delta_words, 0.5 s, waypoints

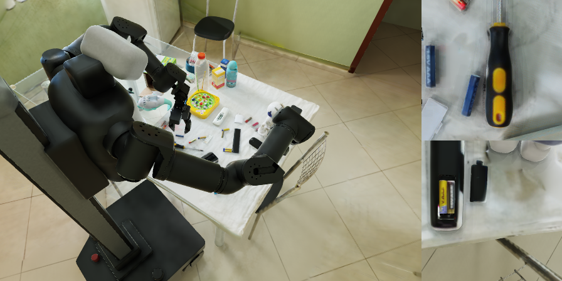R 308 984 696, 18 95 25, 77 2 -64, 46. L -153 1052 857, -13 99 -8, -98 -12 19, 51. Camera 1090, 1 80 60, 100 -1 0

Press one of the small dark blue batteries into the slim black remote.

R right 0 open 1 L left 1 down 15 near 6 tipaway 0 open 1
